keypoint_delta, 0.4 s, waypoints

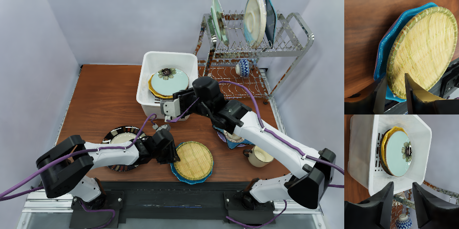R 48 589 444, -62 52 58, -11 -80 59, 30. L 33 833 280, 53 79 31, 83 -55 -1, 27. Camera 875, 2 85 52, 100 -2 0

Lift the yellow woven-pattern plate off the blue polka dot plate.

R531503373498491511499475510 L494489503499493508509491507
